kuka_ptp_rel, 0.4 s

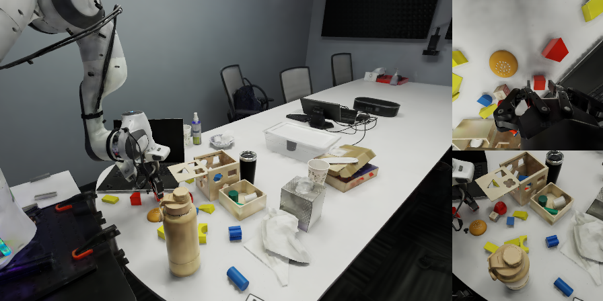R joints 27 48 -9 -134 -18 188 43, 445 160 33, 12 -1 -99, 8 100 0, 50. Camera 124 -655 630, 57 69 -44, 76 -64 -1

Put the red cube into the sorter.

PTP_REL {A1 0.23, A2 0.01, A3 -0.10, A4 -0.12, A5 0.45, A6 0.15, A7 -0.29}
GRIP(0.1)
